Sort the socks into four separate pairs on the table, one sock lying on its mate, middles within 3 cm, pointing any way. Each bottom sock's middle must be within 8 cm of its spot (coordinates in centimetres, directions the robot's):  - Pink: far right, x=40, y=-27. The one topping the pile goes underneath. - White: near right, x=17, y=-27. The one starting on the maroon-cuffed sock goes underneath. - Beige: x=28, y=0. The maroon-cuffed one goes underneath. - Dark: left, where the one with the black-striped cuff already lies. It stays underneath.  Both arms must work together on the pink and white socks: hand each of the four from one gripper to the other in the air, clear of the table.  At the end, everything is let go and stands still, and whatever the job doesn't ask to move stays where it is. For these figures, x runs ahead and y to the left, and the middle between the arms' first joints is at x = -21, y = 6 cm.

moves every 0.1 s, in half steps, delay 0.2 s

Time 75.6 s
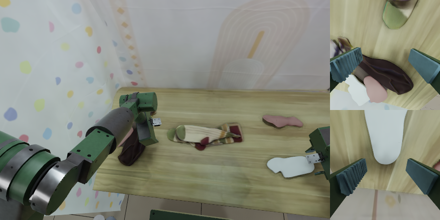C563 R606693282511599502491499600071e596549237 L450694318504599510534508406086e451561255

L337476459510450515500e488478479
L403484468505470509500e491486486
L463494488501488504500e496494495
L495498498
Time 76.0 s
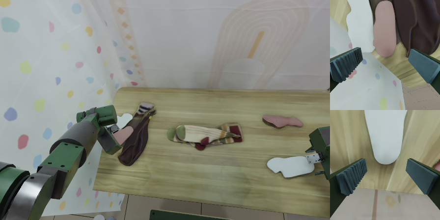C563 R606693282511599502491499600071e596549237 L415691310487598515563519425086e449557251

hold
hold
hold
hold
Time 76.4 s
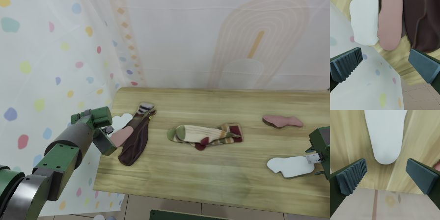C563 R606693282511599502491499600071e596549237 L414690310487598515564520426086e448557251

L503512501500498500495
L509522501500494500495
L511526500500492500493
L511526500500494500493
L511528500500494500493
L509524501500494500493
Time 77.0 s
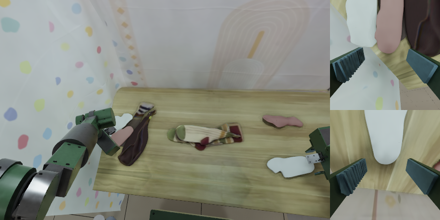C563 R606693282511599502491499600071e596549237 L416695311487598514568520429076e450559253

L503524501500496500494
L497526503
L497528503
L497530503
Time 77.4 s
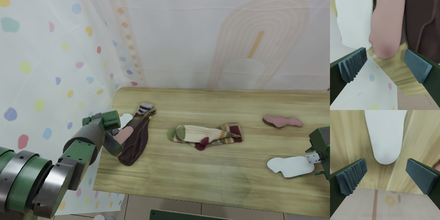C563 R606693282511599502491499600071e596549237 L417700311486598514570520431069e451563256

L497526503
L498514501500500500495
L500504500500502500495
L500500500500502500493
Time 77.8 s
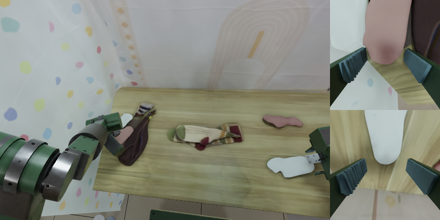C563 R606693282511599502491499600071e596549237 L417704312486598514570520431066e451565259

L500500500500500500493
L500500500500500500493
L500500500500500500493
L500500500500500500493
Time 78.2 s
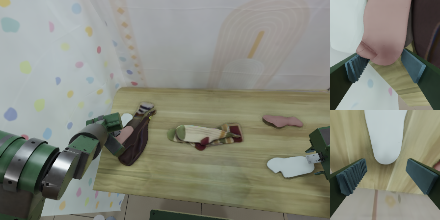C563 R606693282511599502491499600071e596549237 L417705312486598515569520431056e451565260

L500500500500500500493
L500500500500500500493
L500500500500500500493
L500500500500500500495
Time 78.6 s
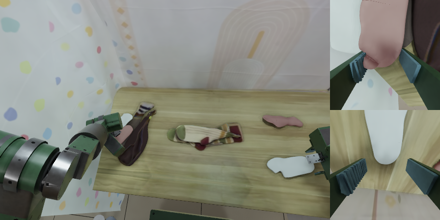C563 R606693282511599502491499600071e596549237 L417705312486598515569520431051e451565260

L500500500500500500495
L500488500500500500506
L503476501
L503470503
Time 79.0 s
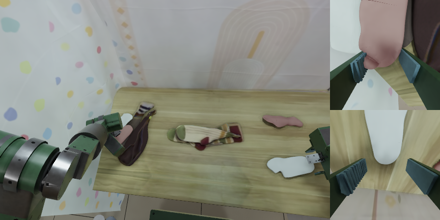C563 R606693282511599502491499600071e596549237 L417704312486598514569520431050e451564259

L503470503
L501472504
L501472504
L503470503
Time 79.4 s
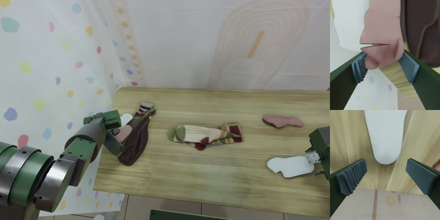C563 R606693282511599502491499600071e596549237 L418699312487598514569519431048e451562255

L503470503
L501482502
L501482502
L503476503
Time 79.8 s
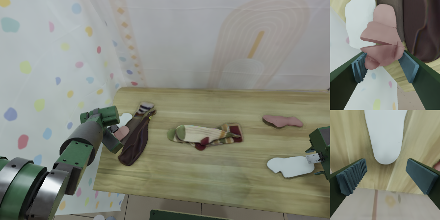C563 R606693282511599502491499600071e596549237 L418693312487598514569519431048e452560252

L503470503
L501470504
L501470504
L503472503
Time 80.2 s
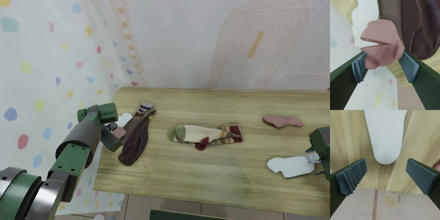C563 R606693282511599502491499600071e596549237 L419688313487598514569519431048e452558248

L503472503
L501470504
L501480502
L501494502
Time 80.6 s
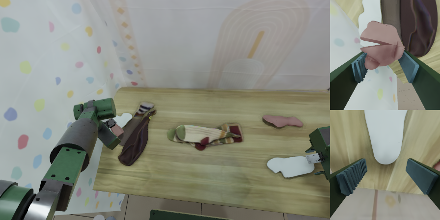C563 R606693282511599502491499600071e596549237 L419682313487598514569519431048e452556245

hold
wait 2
L519496506499506498500e498498501
L569490519496524491500e495496498
L630478532496548482500e489492498
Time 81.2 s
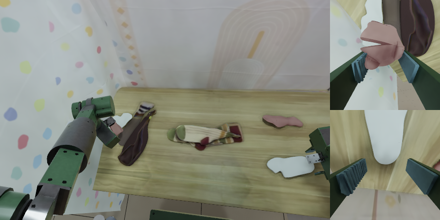C563 R606693282511599502491499600071e596549237 L420681314487598514568520430048e452555244

L680460535495568476500e484486497
L711436527498578471500e482484496
L721412515501582468500e479484495
L710396500505582468500e479484495
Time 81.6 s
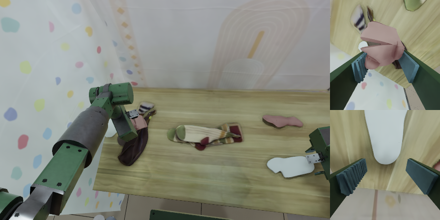C563 R606693282511599502491499600071e596549237 L455672321509599512531509405048e450553244

L681394487508572471500e481486494
L634408482509554478500e485488495
L578440486505534485500e490492497
L529476493502514495500e496498500
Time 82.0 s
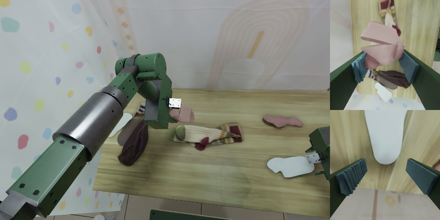C563 R606693282511599502491499600071e596549237 L494651319534594505481512403048e446551243

L506496500
hold
hold
hold
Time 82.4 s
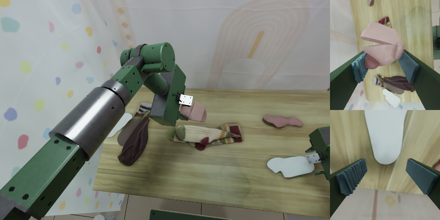C563 R606693282511599502491499600071e596549237 L498648318536593504475514404048e445550242

hold
R496500501e500500500
R487500500500502504500e503502501
R473502502499504509500e503502501
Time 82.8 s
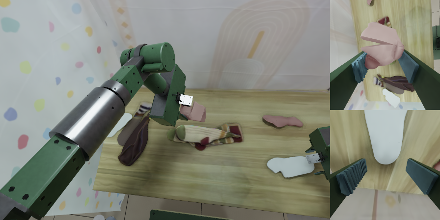C563 R606693282511599502491499600071e596549237 L498648318536593504475514404048e445550242

R459504505499506513500e503504503
R446504505499508520500e506504504
R434502508498510524500e508504503
R423498510499510526500e508504505
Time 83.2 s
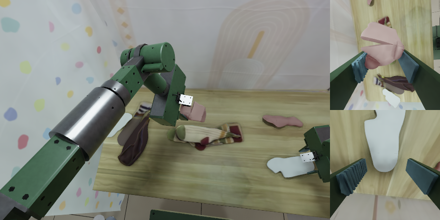C563 R598693283502600501495499600071e596550238 L498648318536593504475514404048e445550242

R411494514500510528500e508504505
R402488518499510532500e508506505
R395480522501512536500e508506505
R388472527501514538500e510506505
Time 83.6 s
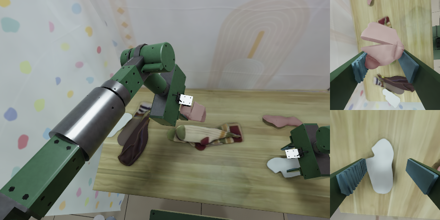C563 R579692286481598501502500600071e598551239 L498648318536593504475514404048e445550242

R386464532503512537500e511506507
R386456537504512539500e511508507
R387446540505512541500e509508507
R392440543505512541500e509508507
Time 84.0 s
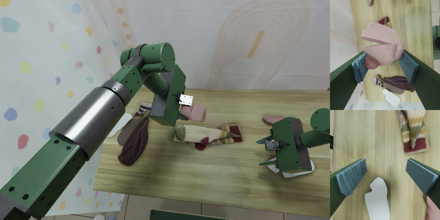C563 R555684293454589506511499599071e600552240 L498648318536593504475514404048e445550242

R399434544506512538500e508506505
R408430545507512536500e508506505
R419428546506512534500e508506505 L498500501500500500506
R431428543506512532500e508506505
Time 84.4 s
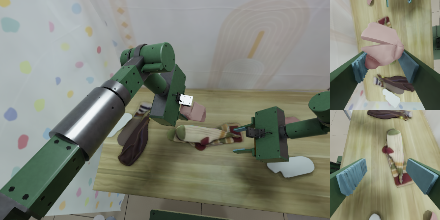C563 R534671302432572514520499598071e602554242 L498648318536593504475514404048e445550242

R441432542506510528500e508506503
R453442535505508524500e506504504
R464452529505506519500e503504503
R476464522503506514500e503502503
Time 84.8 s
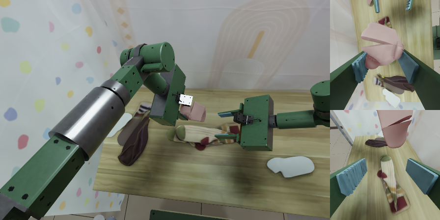C563 R521657310420555522527500596071e603554243 L497648318537593504475514404048e445550242

R485478512501504508500e503502501
R495492504e502500499
hold
hold
